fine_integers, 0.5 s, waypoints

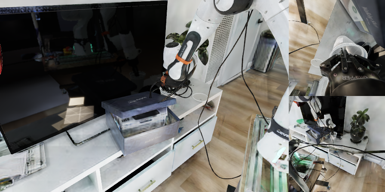R 555 -286 97, 4 -21 -98, 98 19 -1, 10. Camera 179 699 707, 42 -75 -52, -86 -51 3
55542,-28642,9690,18851,22958,-2115,1030

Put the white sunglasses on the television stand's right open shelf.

54925,-27554,13918,18396,22805,-5713,0
